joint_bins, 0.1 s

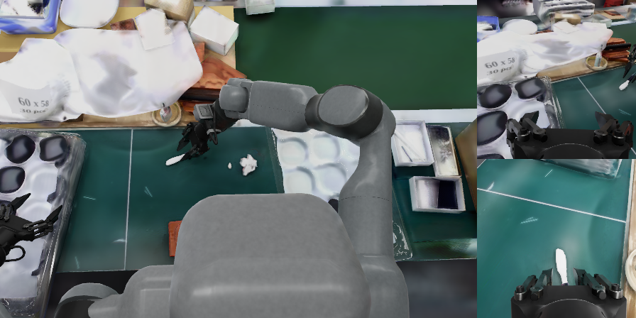R joints 27 81 -104 66 67 1 -40, 463 135 29, -18 55 -82, 95 32 0, 34. L joints 96 -69 -88 -114 -7 28 72, 293 452 172, 76 -31 -56, -37 -93 2, 89. Camera 14 -11 1239, 34 -2 -94, -2 -100 1

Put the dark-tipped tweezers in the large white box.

123 127 135 126 120 125 127 99 128 128 128 128 128 128 128 255
